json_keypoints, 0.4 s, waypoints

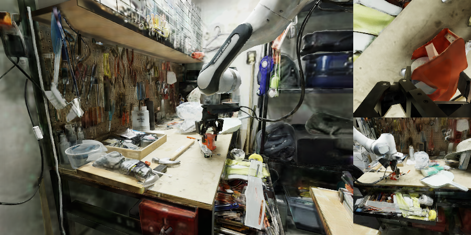R 552 -260 34, 0 0 -100, 64 77 0, 61. Camera 321 485 291, 47 -86 -19, -88 -47 -2
{"arm": {"points": [551.3, -260.3, 153.6, 526.0, -291.5, 33.5, 577.5, -228.9, 33.7]}}

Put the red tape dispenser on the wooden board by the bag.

{"arm": {"points": [553.5, -257.5, 187.9, 541.0, -273.6, 67.8, 567.1, -241.4, 67.9]}}
